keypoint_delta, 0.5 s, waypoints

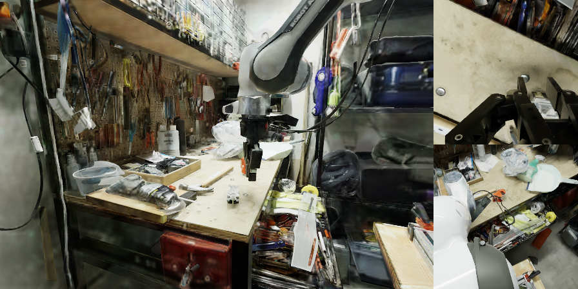R 95 190 574, -2 100 0, 5 0 -100, 30. Camera 252, 0 17 99, 100 1 0

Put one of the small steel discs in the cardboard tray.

R484501503503500495504499504
